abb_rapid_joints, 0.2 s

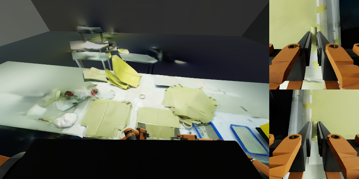R joints 98 -33 -133 -87 99 39 -97, 252 -335 116, 25 60 -76, 97 -11 24, 8. L joints -81 -105 154 -87 8 65 39, 278 -115 115, 15 -50 -85, -96 12 -24, 8. Torso joints 90. Base. Camera 54 -1 969, 69 1 -73, 1 -100 -1
T_ROB_R: MoveAbsJ [97.9,-33.5,-133.1,-87.1,99.3,39.0,-97.3], vmax, fine, tool0;
T_ROB_R: g_MoveTo 8.3;
T_ROB_L: MoveAbsJ [-81.5,-104.6,154.1,-86.9,8.1,65.4,39.1], vmax, fine, tool0;
T_ROB_L: g_MoveTo 8.4;
Set_torso [89.9];
Set_base [0.0,0.0,0.0];

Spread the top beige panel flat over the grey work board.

T_ROB_R: MoveAbsJ [99.7,-35.5,-135.4,-82.7,100.2,44.3,-96.1], vmax, fine, tool0;
T_ROB_R: g_MoveTo 0.0;
T_ROB_L: MoveAbsJ [-81.9,-105.8,151.1,-82.7,1.8,66.1,40.9], vmax, fine, tool0;
T_ROB_L: g_MoveTo 0.0;
